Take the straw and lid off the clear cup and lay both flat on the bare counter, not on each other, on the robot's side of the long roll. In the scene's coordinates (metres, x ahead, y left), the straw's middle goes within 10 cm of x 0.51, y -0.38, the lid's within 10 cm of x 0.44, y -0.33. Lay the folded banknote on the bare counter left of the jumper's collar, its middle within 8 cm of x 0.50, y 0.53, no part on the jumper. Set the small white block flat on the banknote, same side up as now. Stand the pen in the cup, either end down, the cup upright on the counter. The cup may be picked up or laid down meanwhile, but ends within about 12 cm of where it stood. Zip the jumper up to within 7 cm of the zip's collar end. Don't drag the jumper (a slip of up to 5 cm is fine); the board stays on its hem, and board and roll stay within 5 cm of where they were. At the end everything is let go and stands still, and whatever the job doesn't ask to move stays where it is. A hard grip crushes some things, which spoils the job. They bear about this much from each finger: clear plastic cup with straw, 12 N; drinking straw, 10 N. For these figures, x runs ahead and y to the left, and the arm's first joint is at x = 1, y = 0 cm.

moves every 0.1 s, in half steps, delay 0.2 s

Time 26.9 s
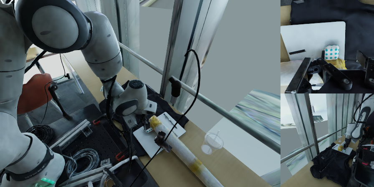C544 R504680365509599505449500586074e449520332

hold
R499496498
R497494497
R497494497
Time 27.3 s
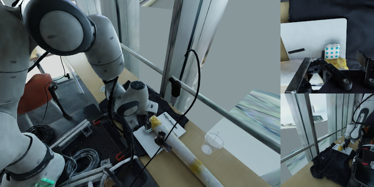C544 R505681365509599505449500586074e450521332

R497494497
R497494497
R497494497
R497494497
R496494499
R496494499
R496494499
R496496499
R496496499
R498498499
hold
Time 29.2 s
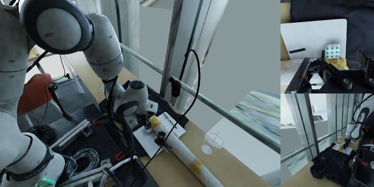C544 R504680365509599505449500586074e450521332

R538556501
R536558502
R535556504502498501500
R529554506
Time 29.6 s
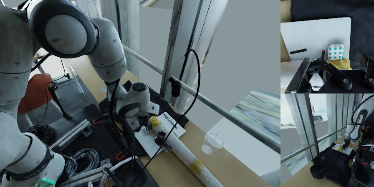C544 R507684364509600504450501586074e453525333

R523552508
R518548511
R515546514
R515538514
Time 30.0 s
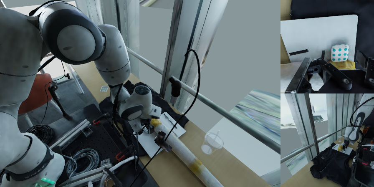C544 R509688363509600504449501586074e455528334

R515538514
R514538513
R512534513
R512530511
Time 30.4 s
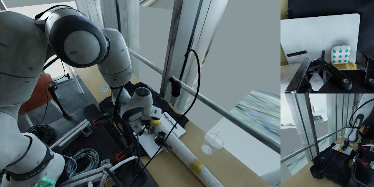C544 R510691364509600504449501586074e456530335

R510526512
R510524512
R509522510
R509522510
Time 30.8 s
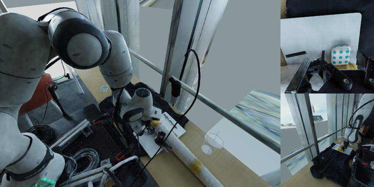C544 R510692364509600504449501586074e457532335

R509520508
R507516504
R505510503
hold
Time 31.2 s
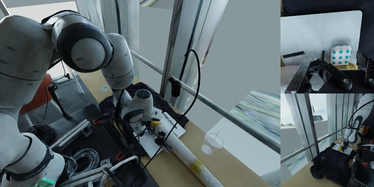C544 R511695365508599506449500586074e459534335

hold
R498494501
R498494499
R498494499
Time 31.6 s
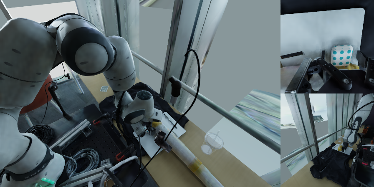C544 R512695365509599506449499586074e460535334

R497494497
R497494497
R497494497
R497494497
R497494497
R497494497500500500462
R497496497500500500462
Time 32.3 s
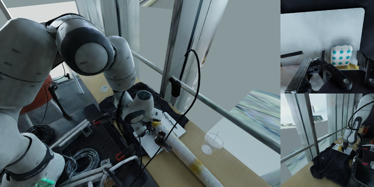C544 R512695365509599506448499586074e460535334

R497496497500500500465
R497496497500502500475
R498498499500502500484
R499498498500500500490
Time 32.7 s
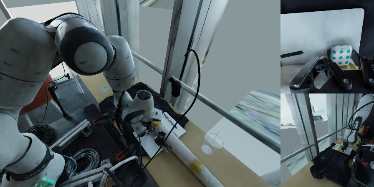C544 R511695365509599506448499586046e460534334

R499488498500500500490
R499476498499500498490
R490452503
R481430508
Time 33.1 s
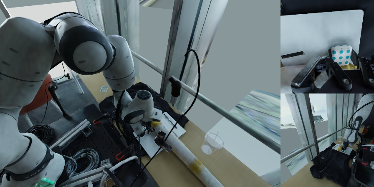C544 R511694365509599506449499586046e459533334

R460414526
R438406545
R424422562497498503490
R420440567495496504490
